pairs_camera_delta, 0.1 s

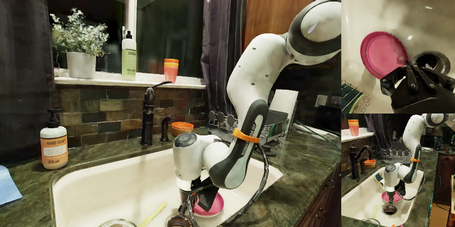R 79 383 646, 11 89 44, -56 42 -71, 3. Camera 294, 7 -98 -20

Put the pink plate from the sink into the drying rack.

position x=+13 y=-18 z=-14 rotation rx=-0.1 ry=+0.0 rz=-0.1 grip=-3
